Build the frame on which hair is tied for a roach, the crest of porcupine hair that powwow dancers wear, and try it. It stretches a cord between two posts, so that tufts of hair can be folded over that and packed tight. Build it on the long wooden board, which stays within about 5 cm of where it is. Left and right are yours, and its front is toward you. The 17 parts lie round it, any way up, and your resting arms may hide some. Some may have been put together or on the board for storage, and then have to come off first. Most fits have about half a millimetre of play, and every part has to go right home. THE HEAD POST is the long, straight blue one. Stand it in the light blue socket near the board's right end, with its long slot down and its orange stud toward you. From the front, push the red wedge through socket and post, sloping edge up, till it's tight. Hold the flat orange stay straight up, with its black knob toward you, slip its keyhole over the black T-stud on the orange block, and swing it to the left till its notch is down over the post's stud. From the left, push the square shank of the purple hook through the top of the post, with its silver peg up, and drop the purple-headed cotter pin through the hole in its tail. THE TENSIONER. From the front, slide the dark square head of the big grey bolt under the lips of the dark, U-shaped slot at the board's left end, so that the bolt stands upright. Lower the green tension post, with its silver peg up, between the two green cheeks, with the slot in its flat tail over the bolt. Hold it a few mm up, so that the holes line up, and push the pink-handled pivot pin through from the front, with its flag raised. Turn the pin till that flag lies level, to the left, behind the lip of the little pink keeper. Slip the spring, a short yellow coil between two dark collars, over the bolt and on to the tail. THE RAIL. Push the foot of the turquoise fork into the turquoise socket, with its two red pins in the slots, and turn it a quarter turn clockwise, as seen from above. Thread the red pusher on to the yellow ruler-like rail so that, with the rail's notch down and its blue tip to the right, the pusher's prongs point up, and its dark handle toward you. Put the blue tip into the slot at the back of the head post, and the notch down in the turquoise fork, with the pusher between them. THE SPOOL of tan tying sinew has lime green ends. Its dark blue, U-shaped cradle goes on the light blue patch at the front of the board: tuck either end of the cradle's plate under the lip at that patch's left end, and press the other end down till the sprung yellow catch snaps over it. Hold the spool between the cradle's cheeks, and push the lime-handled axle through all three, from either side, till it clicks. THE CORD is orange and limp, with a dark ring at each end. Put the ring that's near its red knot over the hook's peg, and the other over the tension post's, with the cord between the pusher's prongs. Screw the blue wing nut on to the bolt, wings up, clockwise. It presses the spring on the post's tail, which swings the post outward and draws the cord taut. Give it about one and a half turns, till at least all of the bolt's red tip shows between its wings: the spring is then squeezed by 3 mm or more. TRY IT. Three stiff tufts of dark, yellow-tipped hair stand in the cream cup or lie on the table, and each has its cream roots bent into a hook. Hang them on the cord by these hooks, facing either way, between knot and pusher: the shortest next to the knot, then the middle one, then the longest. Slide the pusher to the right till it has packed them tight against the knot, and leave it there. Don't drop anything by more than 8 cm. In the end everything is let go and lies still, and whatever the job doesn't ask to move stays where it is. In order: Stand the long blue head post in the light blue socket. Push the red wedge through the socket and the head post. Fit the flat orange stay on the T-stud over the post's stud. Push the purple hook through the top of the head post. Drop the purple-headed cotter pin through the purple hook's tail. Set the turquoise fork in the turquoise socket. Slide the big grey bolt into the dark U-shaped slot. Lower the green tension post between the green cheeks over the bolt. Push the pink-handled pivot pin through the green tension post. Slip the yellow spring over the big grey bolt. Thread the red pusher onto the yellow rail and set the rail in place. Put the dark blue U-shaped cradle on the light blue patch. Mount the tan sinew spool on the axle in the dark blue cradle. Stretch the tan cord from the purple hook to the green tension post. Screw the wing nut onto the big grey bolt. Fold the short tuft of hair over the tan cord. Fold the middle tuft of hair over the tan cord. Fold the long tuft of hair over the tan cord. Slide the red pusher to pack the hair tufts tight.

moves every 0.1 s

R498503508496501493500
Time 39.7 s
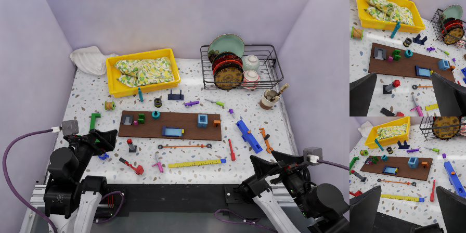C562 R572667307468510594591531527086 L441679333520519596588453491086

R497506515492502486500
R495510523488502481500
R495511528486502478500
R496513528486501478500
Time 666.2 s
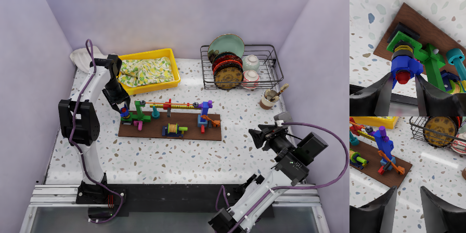C562 R575682337459522589591498542036 L446716376502600500588498548034

L498504500499558502490
L498504501499559502490
L497504501499559502490
L497503501499548501490
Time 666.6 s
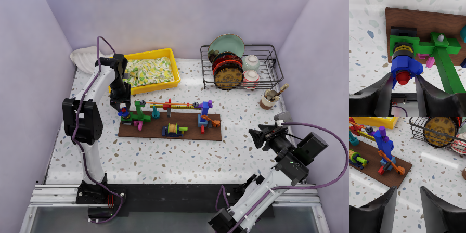C562 R575682337459522589591498542036 L446716376502600501600498501034

L496503501498537501490
L496503499498524501490
L496503497498515501490
L496503497498510501514
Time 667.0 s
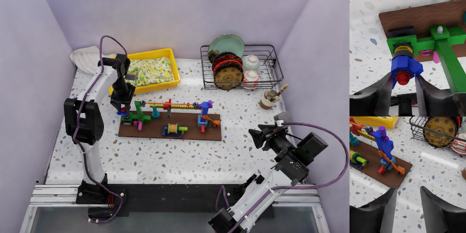C562 R575682337459522589591498542036 L446716376502600501598498480035

L497503497498507501513
L497503497497506501512
L498501499498505501500
L497500499499504501500
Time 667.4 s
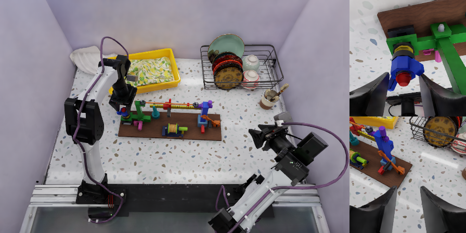C562 R575682337459522589591498542036 L445717375502600500597498477047

L498499499499504501500
L498498500
L498498500
L498498500
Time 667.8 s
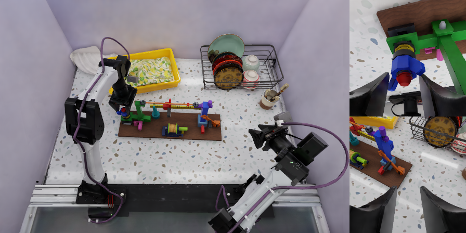C562 R575682337459522589591498542036 L445718374501600498597498474047

L499498502
L500497502
L501497503
L501498503
L501498503
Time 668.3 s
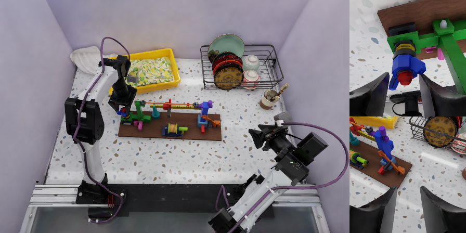C562 R575682337459522589591498542036 L444717374501600498596499473047

L500499502
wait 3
L502484497499499500500
L503467493497499501500
L503469496498499500500
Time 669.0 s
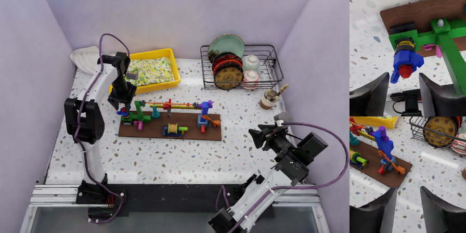C562 R575682337459522589591498542036 L445714376501600499596499473047

L502479496499499500500
L501496492497499501500
L501501492496499501500
L501500495
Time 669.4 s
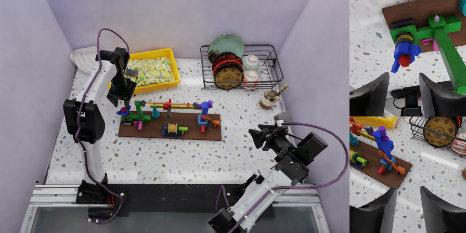C562 R575682337459522589591498542036 L445708376501600500596499473047

L502500496498482500500
L501500498499465500500
L501500498499449500500
L501500498499441500500
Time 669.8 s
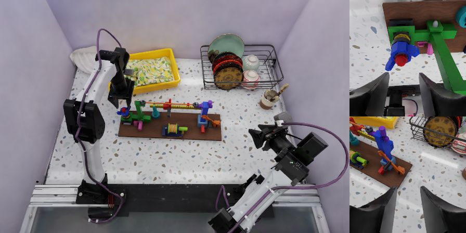C562 R575682337459522589591498542036 L446708375501600500600499492047

L499500498499436499500
L499500497499434499500
L499500496499434499500
L500497496500434500500
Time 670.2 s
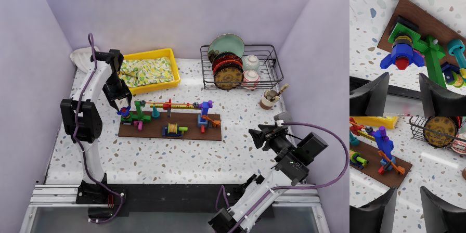C562 R575682337459522589591498542036 L446710376500600496584502554047

L501493498502433500500
L501492498502433500500
L500493498502445500500
L499494499502458500500
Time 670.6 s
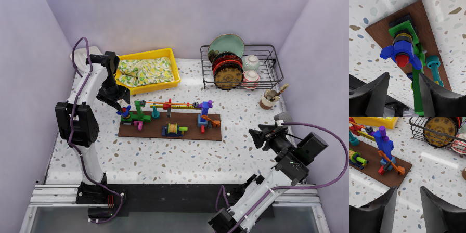C562 R575682337459522589591498542036 L447709376501600497548503588047

L496496500502473500500
L493497498501483500500
L492497496501490500500
L493497495501493500500
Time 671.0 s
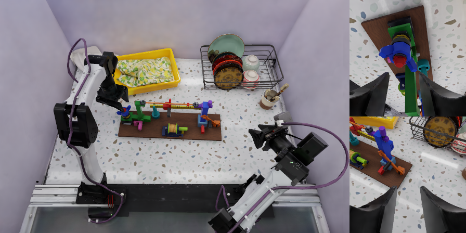C562 R575682337459522589591498542036 L447709377501600498530502595047

L495497494501495500500
L497496494501496500500
L497496494501497500500
L496496494501497500500
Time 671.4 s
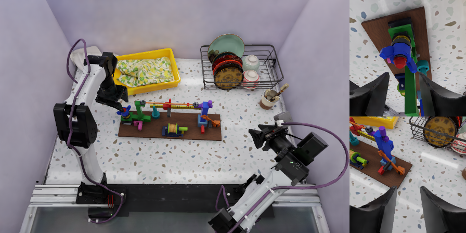C562 R575682337459522589591498542036 L447709377501600498528502596047

L497496494
L497497497
hold
hold
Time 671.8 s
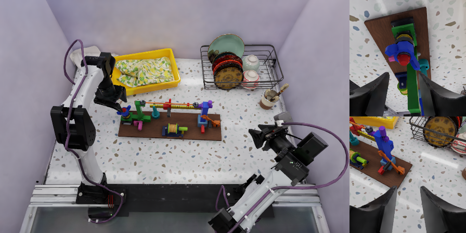C562 R575682337459522589591498542036 L446707376501600499526500597047

L500503500
L500503500
L500502500
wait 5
L500508503500496500500
L500514506502492499500
L500520506502491499500
L500521505501493499500
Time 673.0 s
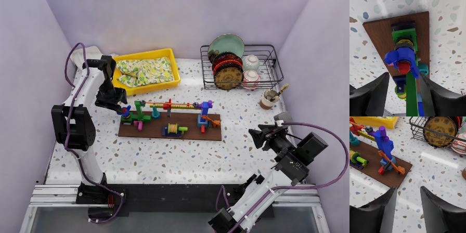C562 R575682337459522589591498542036 L446712376501600498521502598047

L501512506503495499500
L501508504503497499500
L501508501501498500500
L501507498
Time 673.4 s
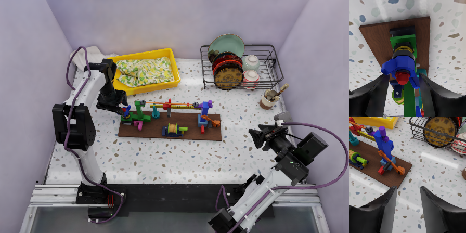C562 R575682337459522589591498542036 L446716376501600498518502598047

L501506498500500500500
L501505498
L501501499501500500475
L501500500501500500475
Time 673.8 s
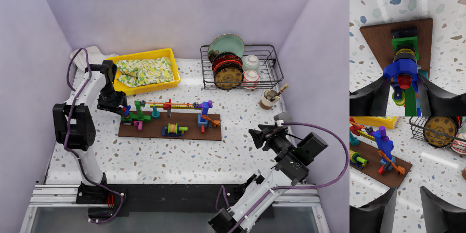C562 R575682337459522589591498542036 L445718376501600497518502598039

L501500500501500500482
L501499500501501500485
L500499498500501500487
L500499498500501500487
L500500498500501500488
L500501500
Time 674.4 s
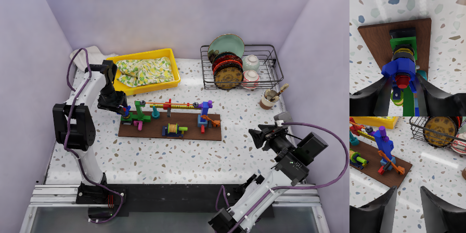C562 R575682337459522589591498542036 L446718376501600498517502599035

L500502502
L500502502500515500490
L500501502500529500490
L500501502500541500490
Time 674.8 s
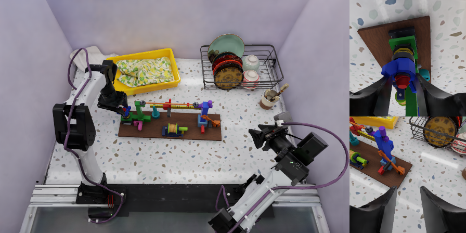C562 R575682337459522589591498542036 L446718376502600499528500596035

L500501502500548501490
L499501502500552501490
L498501501500554501490
L497501501499555501490
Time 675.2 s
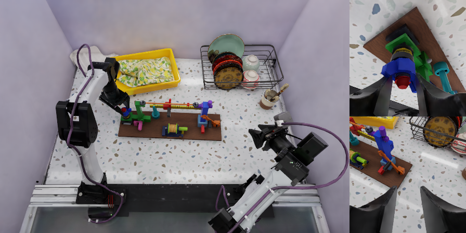C562 R575682337459522589591498542036 L446718376502600500561499579035

L497500501499556501490
L498500501499556501490
L497500500499556501490
L497500500498545501490
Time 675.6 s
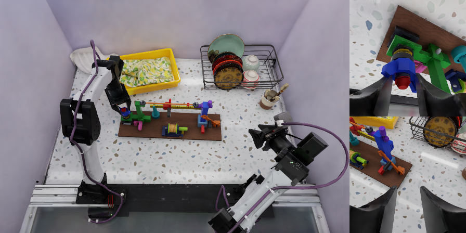C562 R575682337459522589591498542036 L446718376502600501593498537035

L496500500498535501490
L497500498498522501490
L498500496498514501490
L498500496497509501514
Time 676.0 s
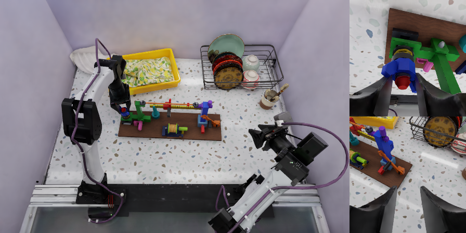C562 R575682337459522589591498542036 L445718376502600501598498518036

L498500496497507501512
L498500496497505501511
L499500498498503501500
hold
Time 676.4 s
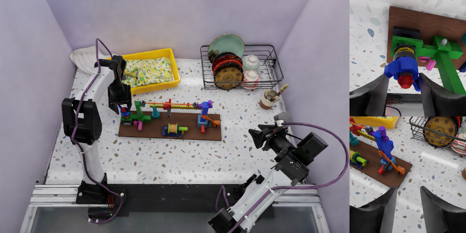C562 R575682337459522589591498542036 L445718375501600500599499514047

hold
hold
hold
hold
hold
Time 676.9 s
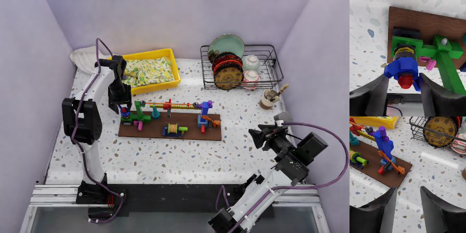C562 R575682337459522589591498542036 L445718375501600500599499513047

L502483499
L504466499
L504467499
L503477498
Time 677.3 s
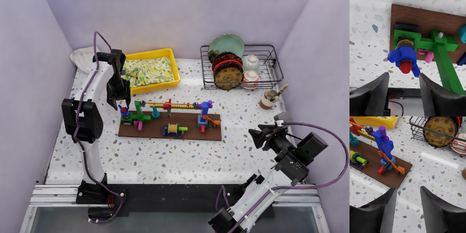C562 R575682337459522589591498542036 L445710376500600499599500512047

L503494496
L503500498
L504500502
L505501504
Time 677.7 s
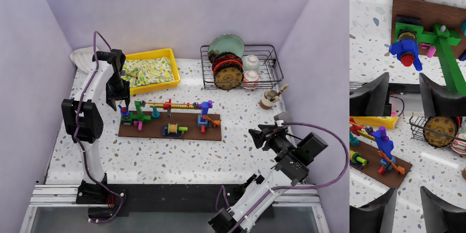C562 R575682337459522589591498542036 L444709374499600496599501512047

L505501505502499498500
L504501505
L504501505
L503501504
L502500503
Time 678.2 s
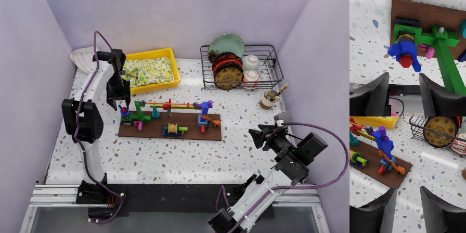C562 R575682337459522589591498542036 L445709375499600498599501512047

L502500502
hold
hold
hold
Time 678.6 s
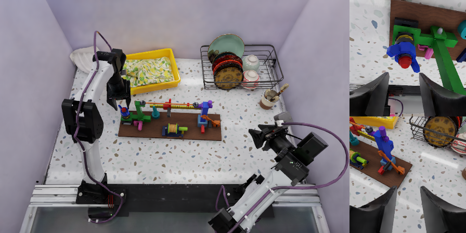C562 R575682337459522589591498542036 L445709375500600498599500512047

hold
hold
hold
hold
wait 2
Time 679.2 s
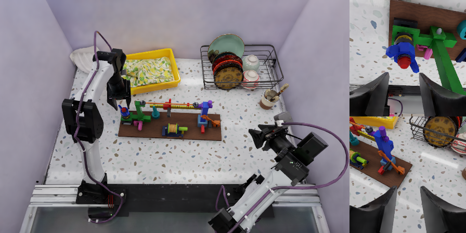C562 R575682337459522589591498542036 L445710375501600498599500513047

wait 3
R509505504494505502500
R517509508488511504500
R525513512483515506500
R529513515481518506500
